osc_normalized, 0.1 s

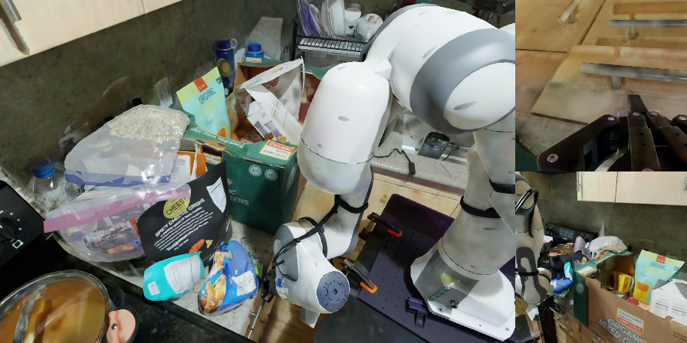R 387 205 -44, 54 -21 -81, -5 96 -29, 0. Camera 184 535 727, 43 -60 -68, -81 -58 0

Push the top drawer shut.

[0.015, 0.005, -0.009, 0.010, -0.048, -0.007, 1.00]
